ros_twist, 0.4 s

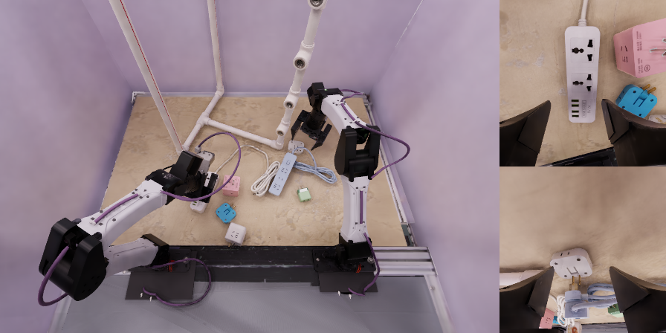R 460 -217 38, 11 4 -99, -51 -86 -9, 84. L 226 190 63, 45 -16 -88, -35 -94 -1, 78. Camera -108 10 855, 48 0 -88, 0 -100 0

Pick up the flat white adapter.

right_twist: {linear: {x: 0.004, y: 0.000, z: 0.001}, angular: {x: 0.00, y: 0.01, z: 0.00}}
right_gripper: {position: 0.083}
left_twist: {linear: {x: 0.000, y: 0.000, z: 0.000}, angular: {x: 0.00, y: 0.00, z: 0.00}}
left_gripper: {position: 0.078}
